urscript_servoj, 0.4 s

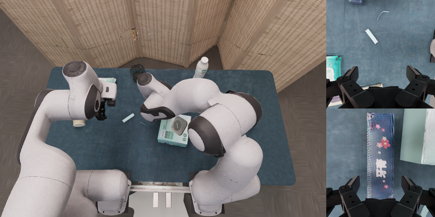R joints 11 21 22 -130 -24 142 103, 428 20 53, -1 -15 -99, -99 10 0, 74. L joints 1 -40 -1 -154 -1 114 45, 328 251 293, -1 0 -100, -100 -2 1, 85. Camera 28 -9 1103, 35 0 -94, 1 -100 1
servoj([0.1977, 0.3590, 0.3831, -2.2767, -0.4185, 2.4770, 1.8035]) # right
rq_move(33) # right
servoj([0.0191, -0.7052, -0.0094, -2.6963, -0.0101, 1.9812, 0.7853]) # left
rq_move(0) # left

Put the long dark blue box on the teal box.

servoj([0.2086, 0.4131, 0.3614, -2.2672, -0.4464, 2.5143, 1.8269]) # right
